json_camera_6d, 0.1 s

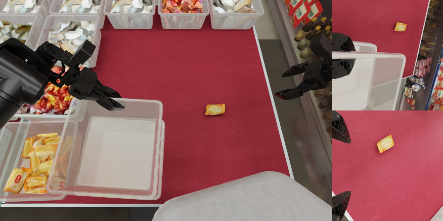R 434 -97 744, -43 13 89, 51 -78 36, 92. L -149 -15 639, 70 47 54, -4 78 -63, 6. Camera 855, 0 -41 -91
{"right": {"position": [0.434, -0.097, 0.744], "rotation": [-0.745, -0.609, -0.273, 0.506, -0.782, 0.363], "gripper": 0.092}, "left": {"position": [-0.149, -0.015, 0.639], "rotation": [0.713, -0.418, -0.563, -0.040, 0.777, -0.629], "gripper": 0.006}}

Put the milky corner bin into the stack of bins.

{"right": {"position": [0.434, -0.097, 0.744], "rotation": [-0.744, -0.609, -0.273, 0.507, -0.782, 0.364], "gripper": 0.092}, "left": {"position": [-0.152, -0.011, 0.649], "rotation": [0.714, -0.408, -0.569, -0.041, 0.787, -0.616], "gripper": 0.000}}
